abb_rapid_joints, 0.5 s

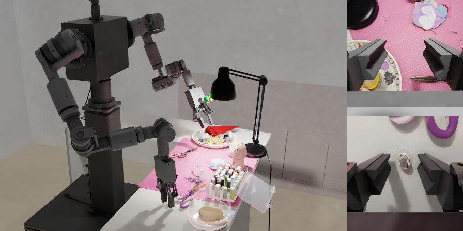R joints 125 -62 -114 -79 46 93 -21, 425 -342 20, 4 6 -100, 83 -56 0, 36. L joints 73 85 -53 -116 -2 91 -35, 432 230 153, 48 -24 -84, -45 -90 0, 49. Camera 931 -1680 922, -32 88 -34, 94 34 0
T_ROB_R: MoveAbsJ [125.1,-62.0,-114.5,-78.7,45.7,93.2,-20.8], vmax, fine, tool0;
T_ROB_R: g_MoveTo 35.8;
T_ROB_L: MoveAbsJ [73.0,84.6,-53.0,-115.6,-2.2,90.6,-34.5], vmax, fine, tool0;
T_ROB_L: g_MoveTo 48.6;

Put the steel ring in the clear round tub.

T_ROB_R: MoveAbsJ [125.2,-62.1,-114.5,-78.6,45.7,93.3,-20.8], vmax, fine, tool0;
T_ROB_R: g_MoveTo 22.6;
T_ROB_L: MoveAbsJ [73.3,84.5,-53.0,-115.6,-2.2,90.6,-34.6], vmax, fine, tool0;
T_ROB_L: g_MoveTo 50.2;
